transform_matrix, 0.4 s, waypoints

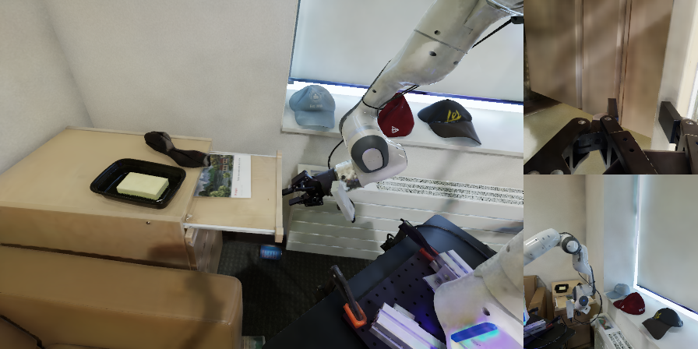R 493 -15 -60, 50 66 -56, 34 45 83, 42. Camera 81 410 506, 62 -46 -64, -55 -83 7
matrix: -0.799 0.336 0.499 0.493 0.601 0.449 0.661 -0.015 -0.002 0.828 -0.560 -0.060; gripper: 0.042

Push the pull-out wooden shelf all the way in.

matrix: -0.805 0.224 0.550 0.539 0.594 0.302 0.746 0.049 0.000 0.927 -0.376 -0.067
